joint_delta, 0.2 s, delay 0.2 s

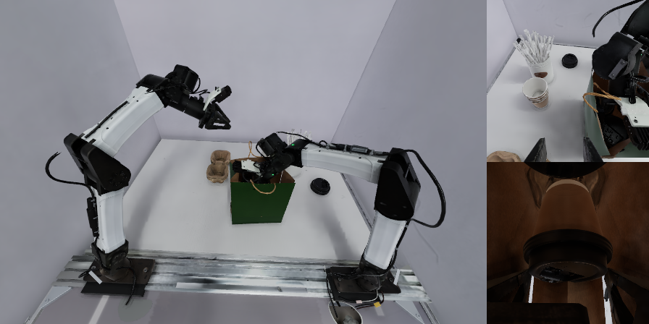R joints 47 107 88 -40 -30 -40, 250 -3 179, -8 67 -74, -99 -10 1, 77. L joints -28 114 133 -64 45 34, 365 73 380, 11 -85 -51, -99 -14 1, 30. Camera -177 12 696, 74 0 -67, 3 -100 3

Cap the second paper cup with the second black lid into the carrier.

R500506501499500501498 L500500500500500500499
